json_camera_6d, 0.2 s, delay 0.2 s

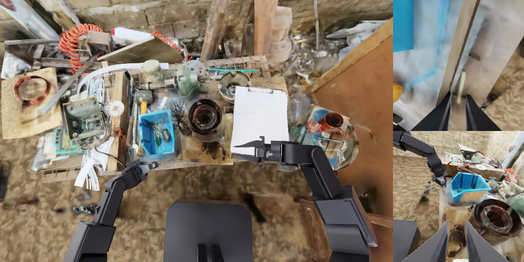R 141 68 621, -92 -1 40, 4 -100 7, 22. L -271 177 893, 1 -9 100, 36 93 9, 18. Camera 885, 0 -25 -97
{"right": {"position": [0.141, 0.068, 0.621], "rotation": [-0.397, -0.084, -0.914, 0.044, -0.996, 0.073], "gripper": 0.022}, "left": {"position": [-0.271, 0.177, 0.893], "rotation": [0.935, -0.353, -0.039, 0.355, 0.931, 0.086], "gripper": 0.018}}

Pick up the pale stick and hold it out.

{"right": {"position": [0.140, 0.068, 0.621], "rotation": [-0.397, -0.085, -0.914, 0.045, -0.996, 0.073], "gripper": 0.023}, "left": {"position": [-0.271, 0.177, 0.896], "rotation": [0.934, -0.354, -0.039, 0.356, 0.930, 0.087], "gripper": 0.007}}
